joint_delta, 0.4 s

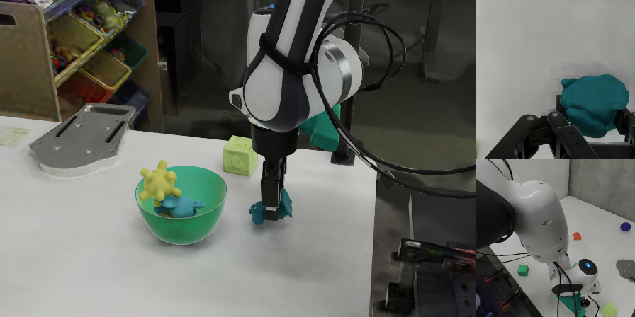R joints -38 44 0 -124 -3 166 -35, 415 -313 32, -2 2 -100, -2 100 2, 51. Camera 310 526 646, 17 -84 -52, -98 -20 0

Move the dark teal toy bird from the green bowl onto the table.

R493508503500497522489460
